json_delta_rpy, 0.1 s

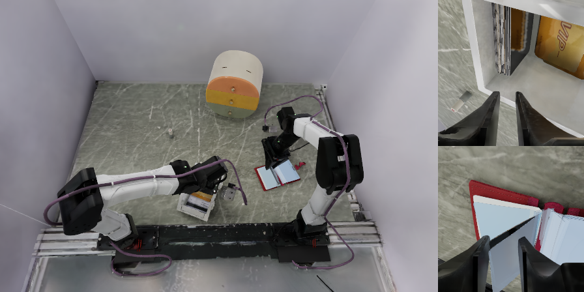R 266 -222 43, -4 35 -94, 31 -89 -34, 28. L 196 53 104, 42 -26 -87, -82 31 -49, 13. Camera -175 35 938, 51 -5 -86, -3 -100 4

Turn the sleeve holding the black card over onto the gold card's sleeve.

{"right": {"position": {"x": 0.7, "y": 1.9, "z": 0.9}, "rotation": {"roll": -0.5, "pitch": 0.6, "yaw": -0.1}, "grip": 0.39}, "left": {"position": {"x": 3.1, "y": -1.7, "z": -5.3}, "rotation": {"roll": -0.1, "pitch": 0.0, "yaw": 0.0}, "grip": 0.14}}
